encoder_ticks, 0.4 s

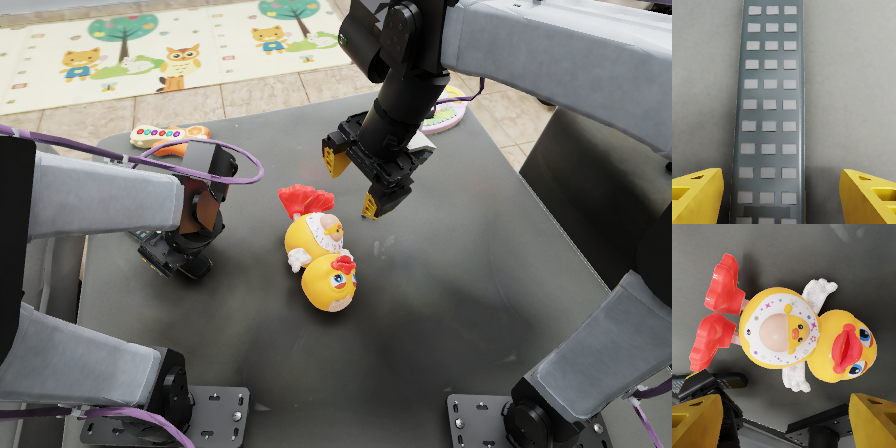R joints 35 98 87 -70 -15 85, 260 1 173, -1 30 -95, -76 -63 -18, 62. L joints -7 82 30 -20 -32 -60, 253 286 30, 32 50 -81, 84 -54 0, 56. Camera -70 26 551, 58 0 -81, 3 -100 2
2444,3161,3036,1255,1882,3013,62,1966,2980,2385,1816,1679,1368,56

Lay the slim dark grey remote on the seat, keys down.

2444,3161,3036,1255,1882,3013,63,1986,3009,2352,1884,1687,1397,56
